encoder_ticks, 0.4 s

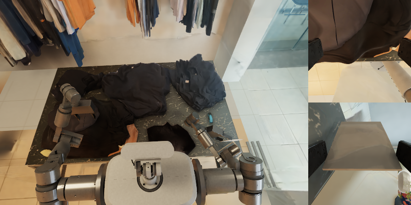R joints 132 -79 -126 -67 -33 133 22, 371 -537 103, -25 -88 -41, -27 -35 90, 88. L joints -134 -77 114 -112 -44 140 -48, 485 414 311, 3 -2 -100, 0 -100 2, 94. Camera -156 -21 1387, 56 -1 -83, -5 -100 -2
3547,1144,612,1285,1675,3563,2299,88,528,1171,3348,769,1546,3644,1507,94

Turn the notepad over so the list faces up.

3570,1176,546,1259,1754,3589,1827,77,524,1170,3349,773,1546,3644,1507,94
